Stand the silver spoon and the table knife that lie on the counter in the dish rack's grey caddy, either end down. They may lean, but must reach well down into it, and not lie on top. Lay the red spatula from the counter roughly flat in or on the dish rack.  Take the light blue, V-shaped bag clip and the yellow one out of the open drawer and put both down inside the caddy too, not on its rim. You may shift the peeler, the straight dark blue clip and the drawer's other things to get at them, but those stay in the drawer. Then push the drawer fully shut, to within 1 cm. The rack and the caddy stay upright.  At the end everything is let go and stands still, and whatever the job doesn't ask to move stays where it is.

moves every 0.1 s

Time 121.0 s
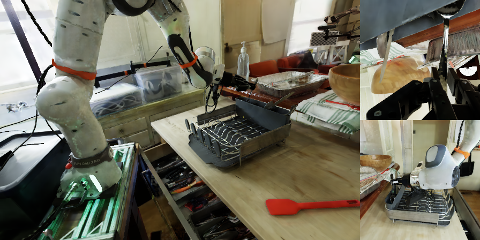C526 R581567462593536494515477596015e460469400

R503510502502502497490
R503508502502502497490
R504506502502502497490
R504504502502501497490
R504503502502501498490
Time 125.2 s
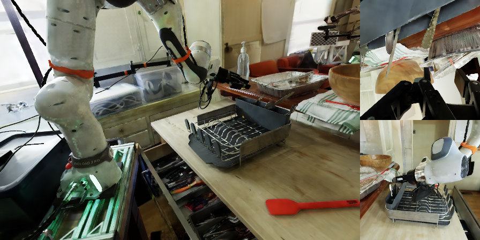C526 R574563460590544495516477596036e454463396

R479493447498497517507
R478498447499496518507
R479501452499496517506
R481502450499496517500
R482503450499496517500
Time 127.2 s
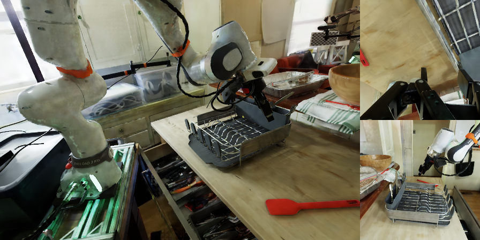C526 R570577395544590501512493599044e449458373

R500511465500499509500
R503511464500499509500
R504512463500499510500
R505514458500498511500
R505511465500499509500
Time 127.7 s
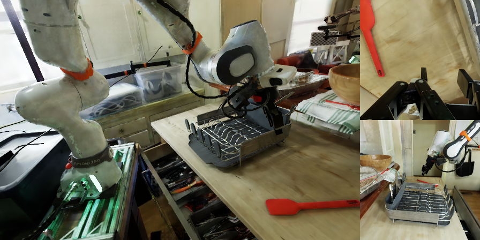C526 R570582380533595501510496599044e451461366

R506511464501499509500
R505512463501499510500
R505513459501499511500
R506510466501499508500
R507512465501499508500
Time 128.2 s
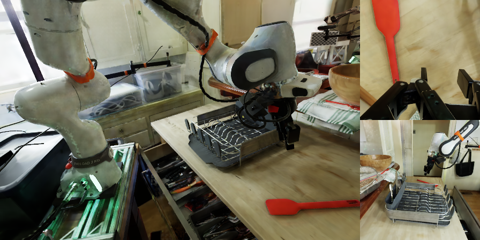C526 R571587366522598500508498600044e456465359

R506514464501499509500
R507516459500499511500
R507511468500499508500e515516488
R509516467500499507500e518520488
R510522468500499508500
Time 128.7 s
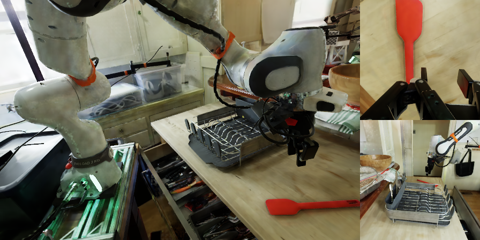C526 R572593354511599500505499600044e461472353

R509523470500500508500
R513530473500500507500
R515533477500500506500
R515533480499500505500
R512524484499500503500
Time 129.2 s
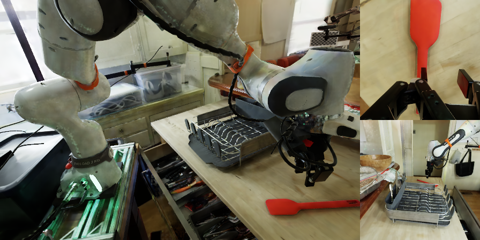C526 R575605347503600502505498600044e468481349

R511520486498500502500
R510516486497500502500
R509513486497500502500
R508512487497500502500
R507510487497500502500
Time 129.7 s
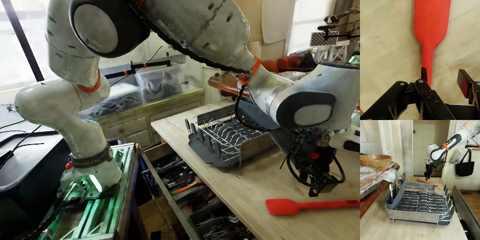C526 R578612345502600503504497600044e473487348

R506508487497501502500
R506507488497501501500
R505507488497500501500
R505507488497500501500
R504505489497500501500
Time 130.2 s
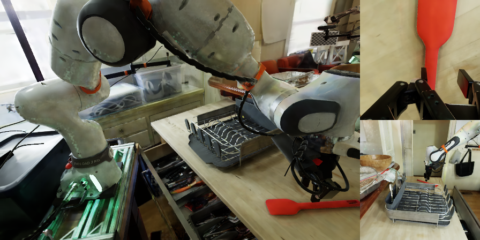C526 R579616343501600503504497600044e475491347

R504502490497501501500
R503499490497501501500
R502497491497501501500
R501496491497501501500
R501496491497500501500
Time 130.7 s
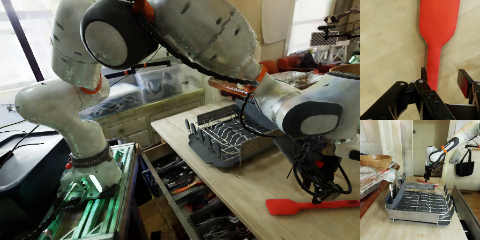C526 R579616342500600502504498600044e475492347

R501497492497501501500
R500498495
R500500498
hold
hold
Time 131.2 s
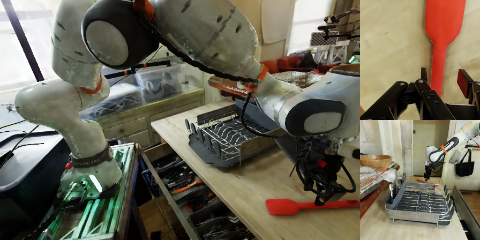C526 R580616341499600500504500600044e476492347

hold
hold
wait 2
R501507500
R501512500
R502516500
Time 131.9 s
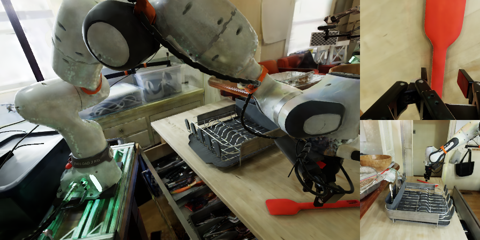C526 R579617341499600500505500600044e476493347

R504516500
R505514500
R506512500
R506510500
R507509500
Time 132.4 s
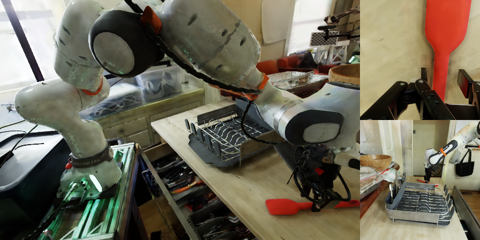C526 R578622341497600500505500600044e477496347

R507509500500500497500
R507508500500500497500
R506506500500500497500
R506503500500500497500
R506501500500500497500
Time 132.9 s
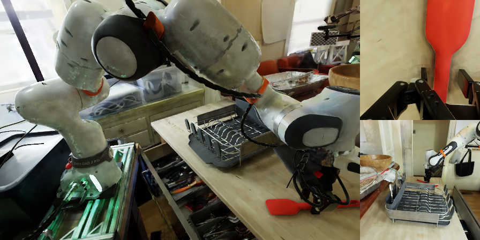C526 R579624341497600500505500600044e478498347

R506500501500500497500
R506500501
R504501501
R502501500
hold
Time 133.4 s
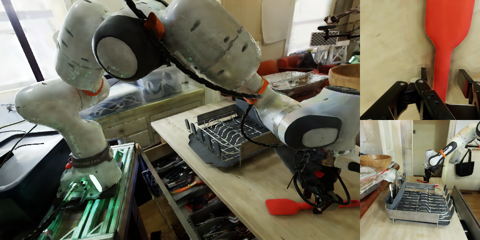C526 R580624341500600500505500600044e478498347

hold
hold
hold
R499500501500499500460
R499500501500499500460
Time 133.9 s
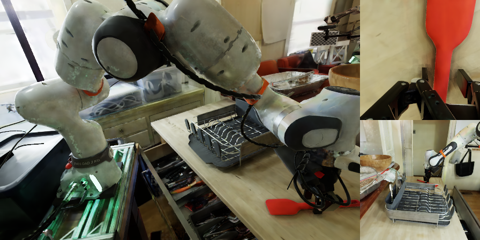C526 R580624341500600500505500600037e478498347

R499500501500499500460
R499500501501500500468
R498500500501500500474
R498500500501500500474
R498500500501500500474
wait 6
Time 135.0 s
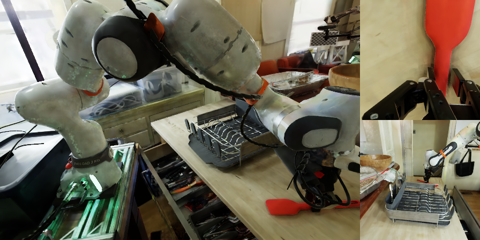C526 R580625341500600500505500600026e478498347

hold
hold
hold
hold
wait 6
R499480500
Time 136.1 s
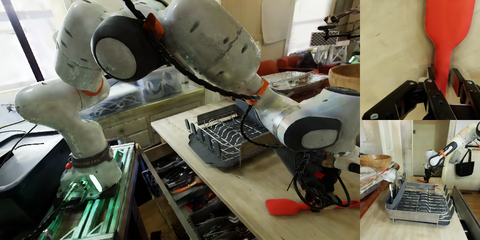C526 R580624341500600501505499600026e478497347

R499460500
R501439503499502501490
R502423506499505501490
R502414514499510501490
R501413519499514500490
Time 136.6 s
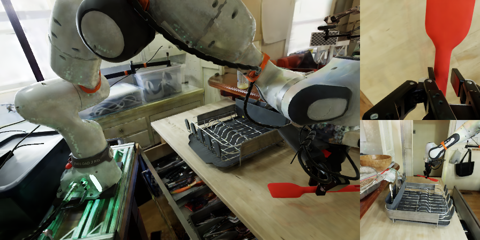C526 R581605342500600501509499600026e473488349

R500418527499519500490
R498424532499522500490
R496441538498522501490
R494455543498521501490
R494468540498518501490
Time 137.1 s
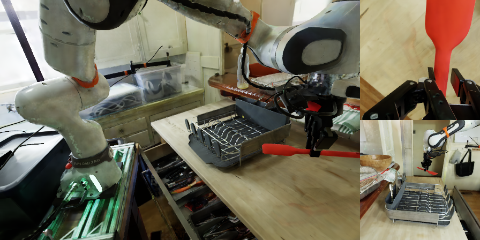C526 R580583354500600501531499595026e467476356

R493479543498516500490
R493485544499516500490
R492488547499516500490
R496489537499513499490
R497489538498513498490
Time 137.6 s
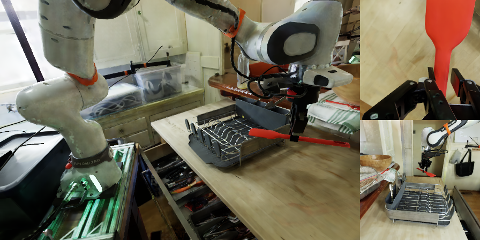C526 R576581369498600501545500589026e465472362

R498490540498514498490
R497490546499515498490
R499490539499513497490
R499490541499513497490e495491522
R499490542499514497490e495492523
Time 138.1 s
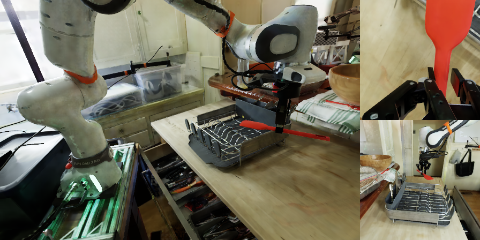C526 R572582383497600501557501582026e464470367

R498490547499515497490
R500490539498513497490
R500490540498513497490
R500490541498514497490
R499491546499515497490
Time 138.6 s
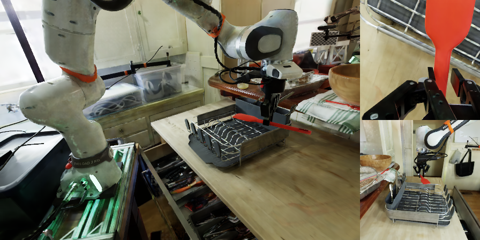C526 R569582398497600501568502573026e463468373

R501490539499512497490
R500490541499513497490
R500490542499514496490
R499491547499515496490
R500491540499512497490
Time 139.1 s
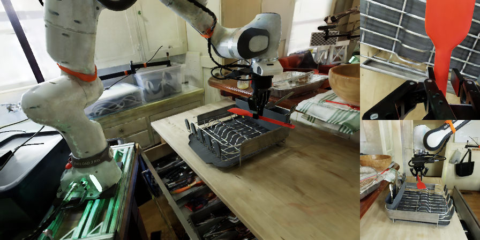C526 R566582413497600501577502563026e463468378

R500492542499513497490
R500492543499514497490
R500493547499515497490
R502493539499512497490
R502501539499511497490
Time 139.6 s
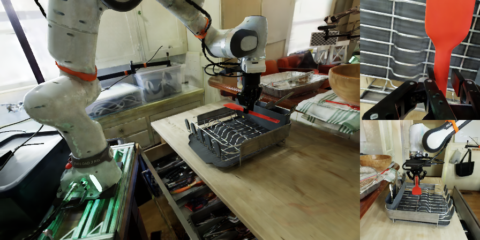C526 R562583427497600500585502552026e463468383

R503509539499511497490
R505513537500510497490
R506524535500509497490
R508533531499507497490
R510531524499506497490
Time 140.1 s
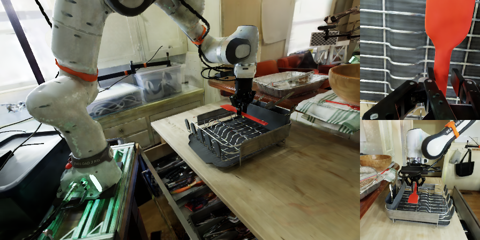C526 R559590437497600501590503545026e466471387

R512534518499504496490
R514532513499503496490
R515530510498502496490
R514520509498502496490
R514517510498502496490
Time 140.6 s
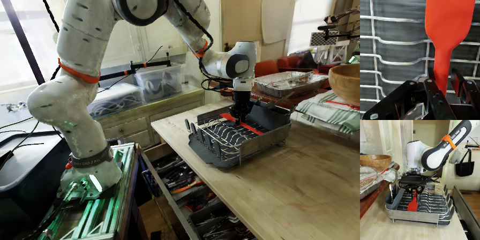C526 R558603439496600501590503543026e471476388

R515513510499502496490
R515512510499502496490
R515511510499501496490
R515508510498501496490
R515507510498501496490
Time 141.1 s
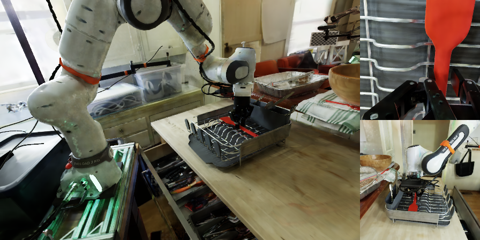C526 R558608439496600501590503543026e473478389

R515507510498502496490
R516507511499502496490
R516508510499502496490
R516505510499501496490
R516502510498501496490
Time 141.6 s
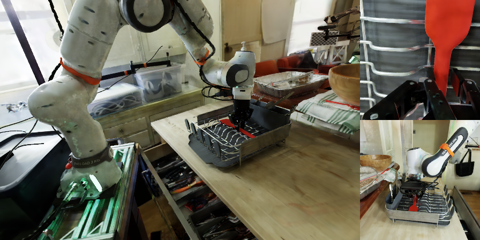C526 R558611439496600501590503543026e474479389

R516500511498501496490e503507511
R516499511498501496490
R516498511499501496490
R516497511499502496490
R514498510500502497490
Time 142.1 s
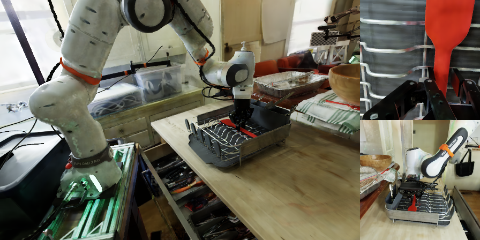C526 R559611440498600500591502542026e474480391

R511499507
R507501503
R504502500
R501501498
hold
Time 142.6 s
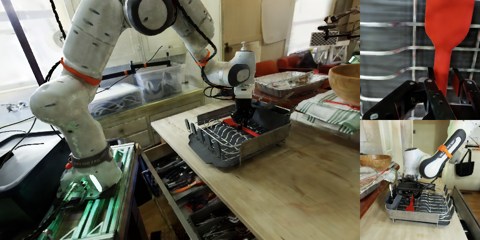C526 R562611441500600500591500541026e475482392

R498499499
R498498500
R498498500
R498498500
R498498500
R498498500
R498498500
R498498500
R498498500
R498498499
R498498499
R498499499
R498499499
R498500498
R498500498
R498500498499500500514
R498500498500500500512
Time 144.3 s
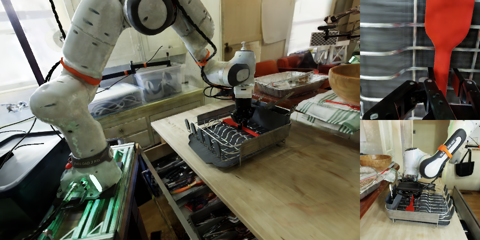C526 R562611442500600500591500541029e475481392

R499500499500500500512
R500500499500500500506
hold
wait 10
R500480501
R500458501
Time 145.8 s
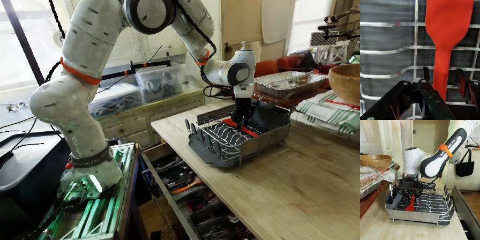C526 R562609442500600500591500541038e473480391

R498441496500498500500
R494431491500497501500
R486436480502492501500
R478445471504487501500
R471460462505483501500
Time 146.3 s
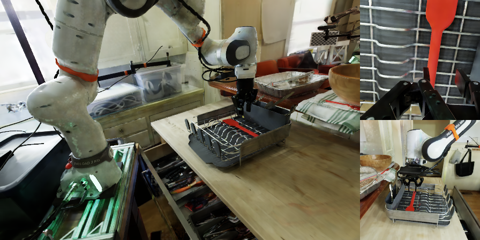C526 R562588437503600502587497549038e465470387

R467470458505482501500
R468477461506482501500
R469481463507482500500
R470482463507482499500
R472483465507482498500
